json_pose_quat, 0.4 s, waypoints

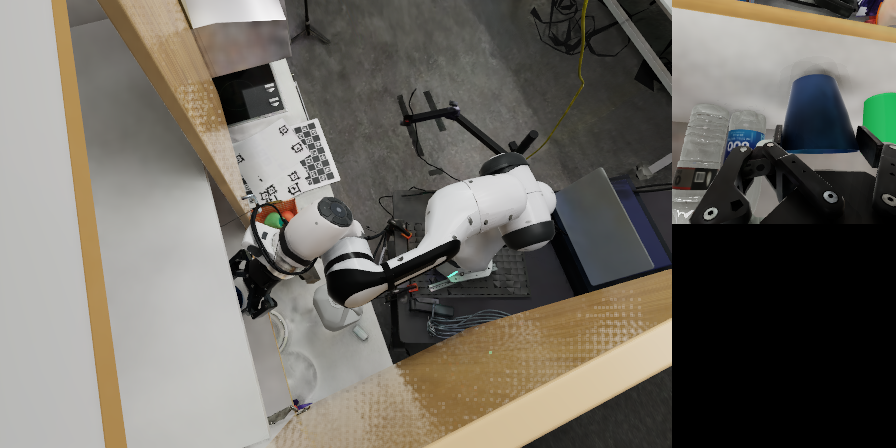R 652 245 587, 66 35 -66, -48 88 -1, 75. Camera 425 383 1474, 0 -33 -94, -100 -1 0
{"arm": {"position": [0.652, 0.245, 0.587], "rotation": [0.400, -0.229, 0.882, 0.096], "gripper": 0.075}}

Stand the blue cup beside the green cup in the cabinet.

{"arm": {"position": [0.691, 0.249, 0.584], "rotation": [0.408, -0.216, 0.881, 0.102], "gripper": 0.036}}
